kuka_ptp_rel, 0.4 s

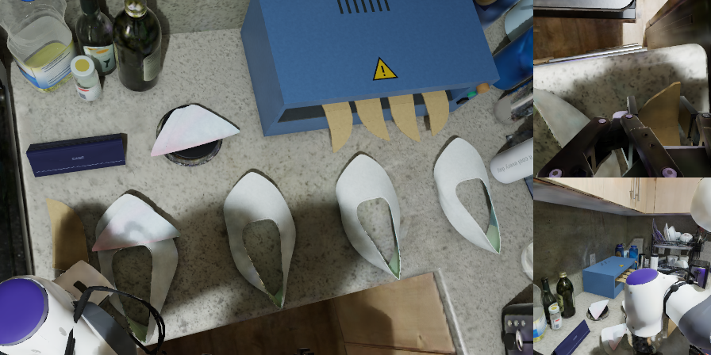R joints 41 17 6 -145 -2 155 45, 290 320 44, -9 -6 -99, -3 100 -6, 41. Camera 301 203 953, 27 -23 -94, -6 -97 22

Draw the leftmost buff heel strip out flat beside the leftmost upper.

PTP_REL {A1 -0.15, A2 1.50, A3 0.20, A4 -0.36, A5 0.02, A6 1.96, A7 -0.15}
GRIP(1.0)
